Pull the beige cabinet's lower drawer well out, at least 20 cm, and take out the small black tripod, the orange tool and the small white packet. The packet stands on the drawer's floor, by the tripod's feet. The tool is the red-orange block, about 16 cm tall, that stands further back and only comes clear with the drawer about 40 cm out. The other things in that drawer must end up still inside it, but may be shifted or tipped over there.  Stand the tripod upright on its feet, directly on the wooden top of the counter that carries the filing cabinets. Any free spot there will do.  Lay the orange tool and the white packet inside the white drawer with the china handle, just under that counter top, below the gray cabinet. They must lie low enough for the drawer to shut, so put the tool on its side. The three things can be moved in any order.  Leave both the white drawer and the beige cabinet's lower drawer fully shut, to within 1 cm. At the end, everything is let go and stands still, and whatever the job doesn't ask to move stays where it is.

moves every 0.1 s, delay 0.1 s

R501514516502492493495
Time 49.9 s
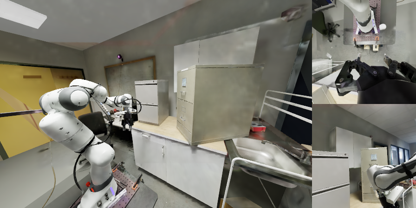C513 R427608435501592461417522551088e393515352

R502527533504484486495
R503540546505477480492
R501547552505474477500
R502549554506473476492
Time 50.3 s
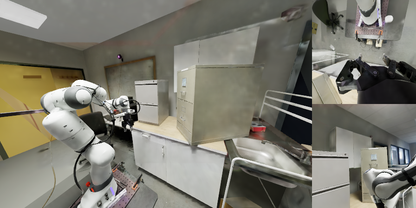C513 R428615444518593467413531539080e393515355

R503548555506473477500
R503548555507474477492
R502547556507474478500
R502548557507474478492
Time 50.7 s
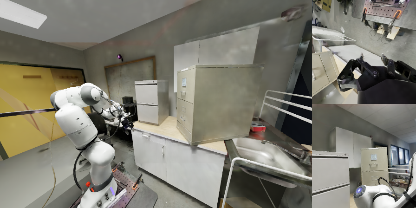C513 R429630462552584485417554514069e397514369

R501549558507474479495
R501550559507474480492
R499551562507474481495
R498551564507475481492
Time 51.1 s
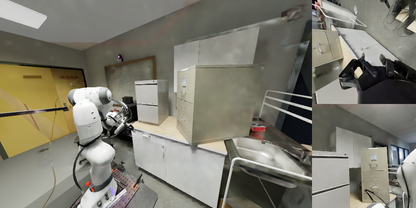C513 R430643477573568509432573495060e405517387

R498550564507476480495
R497550565507476479493
R498550565508475479500
R499549563508476479492
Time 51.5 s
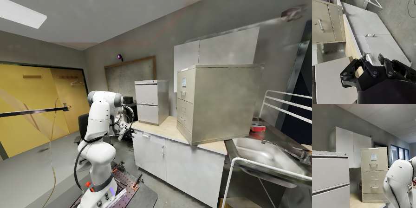C513 R430656494579550535453587483051e412528407

R501548562508477479495
R510540554506483485500
R518532547504489490500
R517518533503495494500
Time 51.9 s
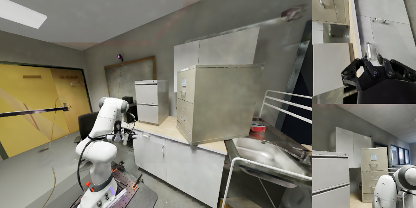C513 R431668507577535553471594480046e414540423

R512506522503499497500
R505499513502500498500
R500495508
R500495506
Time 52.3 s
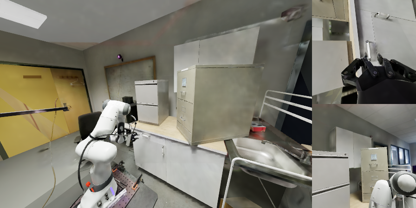C513 R435672512577533555474594480046e416546427

R500496504
R501497503
R501498502
hold
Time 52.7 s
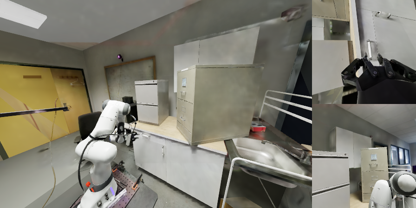C513 R435671513577532555474595481046e416546427

hold
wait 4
R512507510
R525513520
R536519528500501500500
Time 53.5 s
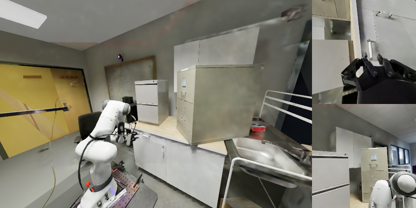C513 R437671515577530556476595482046e417548428

R542525532
R540528532499502502500
R538528531499502503500
R528523525499502503500
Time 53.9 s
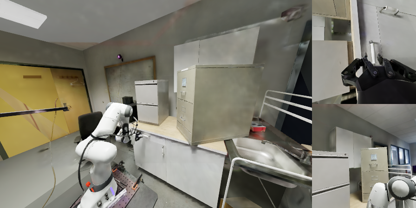C513 R448675523579528555478596483046e420553431

R520518519499501504500
R513514515499500504500
R511511512499500503500
R507508508499500503500
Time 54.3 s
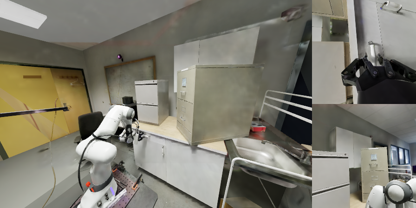C513 R455680529579528554477596483046e423559434

R504507505499500503500
R502506503499499503460
R501505502499499503460
R501504501499499504460
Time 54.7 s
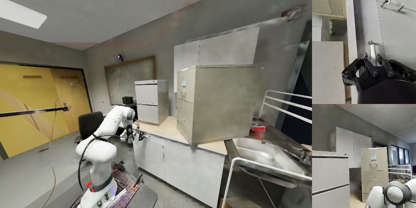C513 R456680530579528554478596483032e423560435

R500504501499500504468
R501503500499500503478
R502499501500500501487
R502499501500500502486
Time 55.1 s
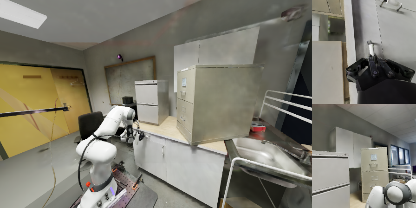C513 R456682530579530554476595481014e423560434

R502499501501500502486
R502499501
R502499501
R502499501
R502499501
R502499501
R502499501
R502499501
R502499501
R502499501
R502499501
R502499501
R502499501
R502499501
R502499501
R502499501
R502499501
R502499501
R497499493
R492500486
R481500467
R470500449
R459500430
R451500416
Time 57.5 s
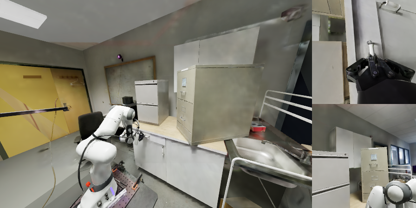C513 R453682525578530555477596481014e422558434

R447500408
R444500405500501503490
R444500405500502503490
R444500406500501503490
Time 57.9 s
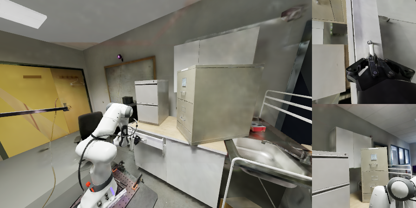C513 R442682504579529554478596481014e418552431

R446500410501501503490
R447500413501500504490
R454500425501500504490
R460500437502500504490
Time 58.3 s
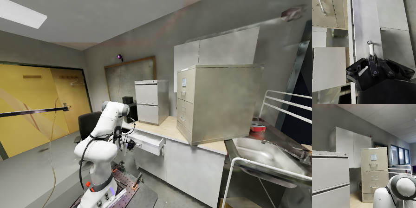C513 R431682486579529554478596481014e412549430

R466500448502500504490
R470500455502500504490
R477500466502500504490
R482500475502500504490
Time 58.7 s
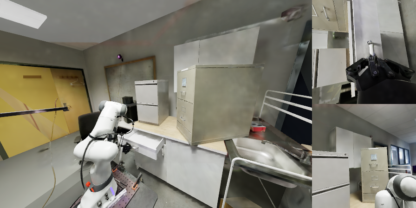C513 R424682473579529554478596480014e407548430

R486500482502500504490
R488500486502500504490
R489500487502500503490
R489500487502500503490
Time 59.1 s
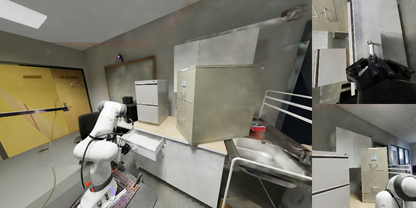C513 R423682471579529554478596480014e406548430

R489500487502500503490
R489500487502500503490
R489500488502500503490
R489500488502500503529
R489500488502500503529
R485500481502500503528
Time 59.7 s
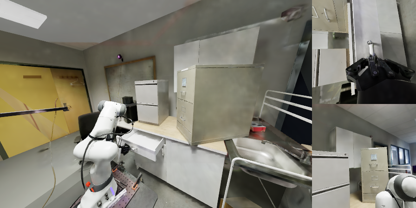C513 R421682470578531554476595481023e405548430

R488497476501501501519
R495495479501502499510
R500494485
R505493491501502497500
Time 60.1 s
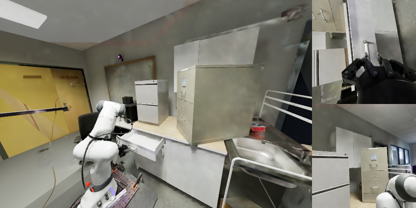C513 R416683465577533555473594481043e404548429

R507493494501502497500
R508493495501502497500
R508493495501502497500
R507493496501501497500
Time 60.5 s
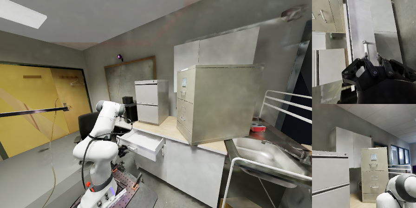C513 R416683465577533554473594481043e403548429

R505494497
R503495498
R502497500
R500498501
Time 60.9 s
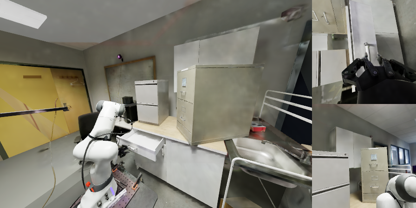C513 R418682464578531554475595482043e403548429

R500498501
R500498501
R500498501
R500498501
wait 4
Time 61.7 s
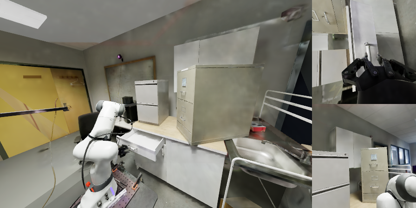C513 R418681464578531554475595482043e403547429

hold
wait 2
R494487496
R489473493
R490447494
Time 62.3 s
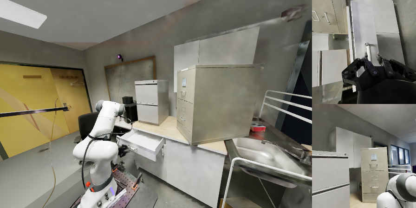C513 R418680463579530553475595483043e402544426

R493426497
R502412501
R512405503
R528409504499500499500
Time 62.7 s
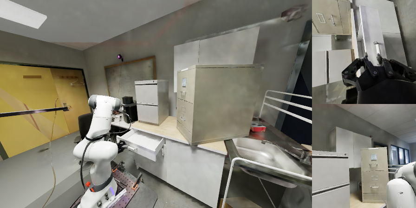C513 R414663462579531553474595483043e401531412

R540415504499501498500
R556427506500503497500
R568439507499504497500
R578451507499506497500
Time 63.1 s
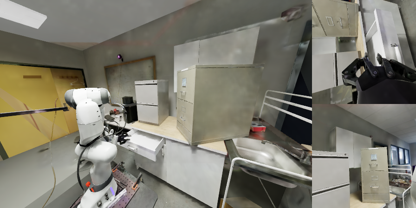C513 R428639465581530550473595486043e397516379

R584459510498506497500
R586464513498506497500
R586468514497506498500
R585469517497506498500
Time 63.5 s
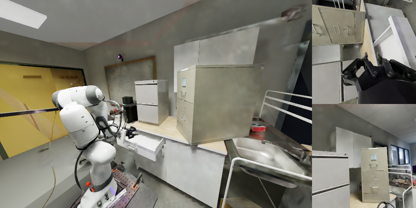C513 R450628466586528543474596489043e397514367

R585468520497506498500
R586468521497506498500
R588469522497506498500
R589471522497506498500
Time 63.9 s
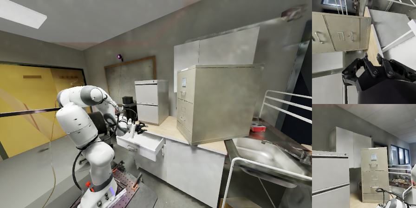C513 R478616469590526535474596493043e400514367

R591474523496506498500
R592478524496506499500
R594480525496507499500
R595481526496507499500
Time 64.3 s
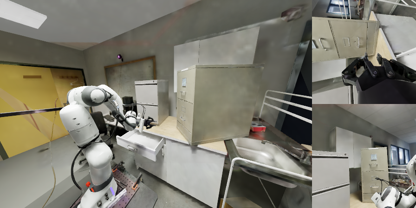C513 R502604471593525527475597497043e407514371

R597482527495507499500
R596485527495506499500
R596487526495506500500
R587499524496504500500
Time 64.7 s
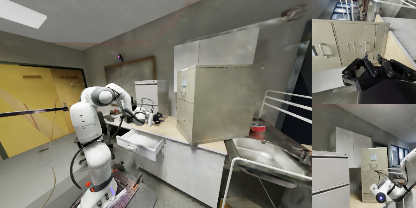C513 R526594475595523519477597499043e416516378

R579510522496502501500
R556517517496501501500
R538517514495499500500
R523515511495498500500
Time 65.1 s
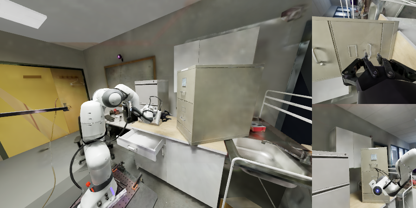C513 R542594479596524515476597500043e425518384

R516511509495498499500
R514509506496498499500
R514509505496498499500
R513509504496499500500
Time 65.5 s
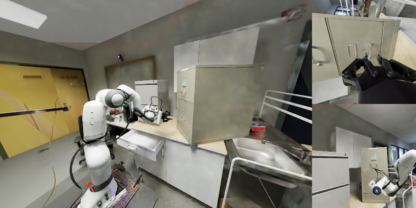C513 R543595480596524516476597498043e427520386

R510508503
R505504503
R501501503
R498498501
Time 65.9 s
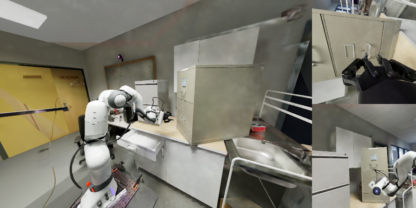C513 R546598481596525516476597495043e430521388

R497498500
R497498498
R498498497
R498498497
